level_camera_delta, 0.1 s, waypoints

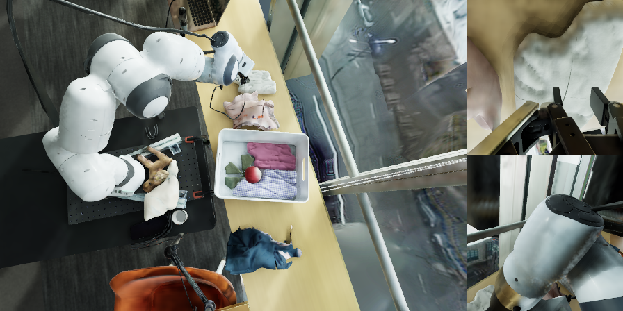R 66 1000 604, 34 93 15, -10 -12 99, 36. Camera 1075, 0 98 20, 100 0 0

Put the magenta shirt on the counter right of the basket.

R497501498500500501501
